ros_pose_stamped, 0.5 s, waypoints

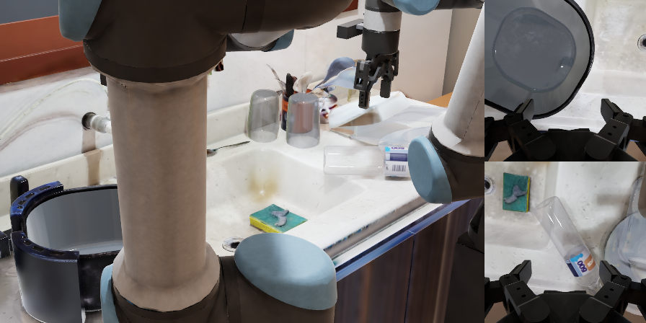R 357 -350 178, 1 0 -100, 13 -99 0, 85. L 362 215 195, 0 1 -100, 9 -100 -1, 85. Camera -449 796 636, 67 -63 -40, -69 -73 0
right_pose: {position: {x: 0.3573, y: -0.3500, z: 0.1783}, orientation: {x: 0.998, y: 0.067, z: 0.007, w: 0.000}}
right_gripper: {position: 0.0849}
left_pose: {position: {x: 0.3618, y: 0.2150, z: 0.1946}, orientation: {x: -0.999, y: -0.043, z: 0.000, w: 0.003}}
left_gripper: {position: 0.0848}

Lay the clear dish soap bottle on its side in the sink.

right_pose: {position: {x: 0.3445, y: -0.3658, z: 0.1056}, orientation: {x: 0.954, y: 0.301, z: 0.001, w: 0.000}}
left_pose: {position: {x: 0.3615, y: 0.2150, z: 0.1943}, orientation: {x: -0.999, y: -0.043, z: 0.000, w: 0.002}}
left_gripper: {position: 0.0847}
